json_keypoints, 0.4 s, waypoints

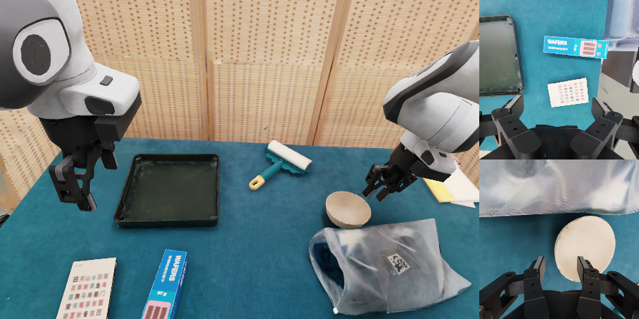R 576 -327 96, -8 34 -94, -22 91 35, 42. L 335 252 319, 2 1 -100, -100 -1 -2, 85. Camera 8 16 670, 76 3 -65, 6 -100 3
{"right": {"points": [585.2, -367.7, 208.2, 582.5, -355.5, 84.9, 569.0, -298.8, 106.5]}, "left": {"points": [332.4, 250.4, 439.0, 282.6, 250.9, 317.9, 387.5, 252.3, 320.2]}}

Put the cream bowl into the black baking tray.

{"right": {"points": [585.7, -355.4, 156.9, 583.3, -342.9, 33.6, 569.7, -286.2, 55.3]}}
